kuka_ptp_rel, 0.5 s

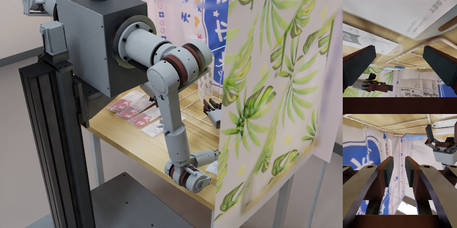R joints 102 -89 -92 -62 96 65 73, 485 -40 107, 41 91 -4, -91 41 -1, 21. L joints -75 -94 108 -115 -28 68 -136, 427 125 16, 35 -66 -66, 84 54 -9, 78. Camera -716 -1126 1104, 56 62 -55, 74 -67 0

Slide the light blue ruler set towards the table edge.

R: PTP_REL {A1 -1.77, A2 -3.17, A3 5.57, A4 -9.09, A5 -13.68, A6 8.09, A7 3.61}
R: GRIP(22.0)
